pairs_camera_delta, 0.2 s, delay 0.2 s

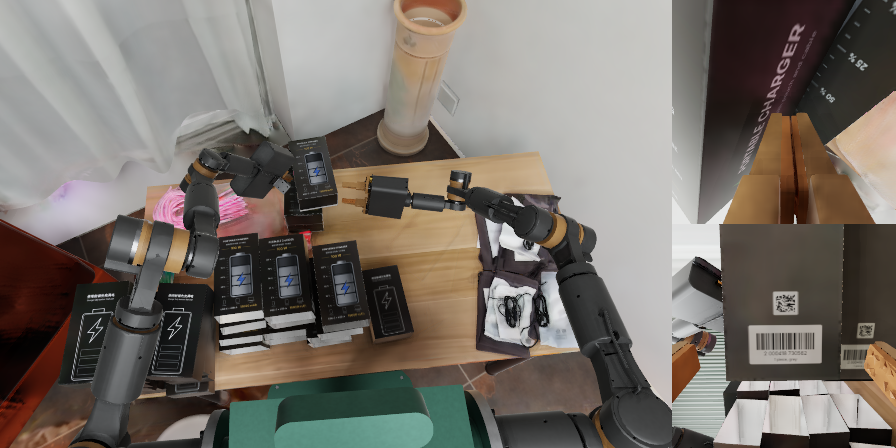R 28 -79 1158, -99 -11 6, 0 45 89, 72. L -126 -120 1167, 46 5 88, -66 69 30, 0. Camera 1162, -1 -44 -90

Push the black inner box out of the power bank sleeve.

R: position x=+0 y=+0 z=+0 grip=+1 | L: position x=-17 y=-13 z=-35 rotation rx=+0.0 ry=+0.1 rz=+0.0
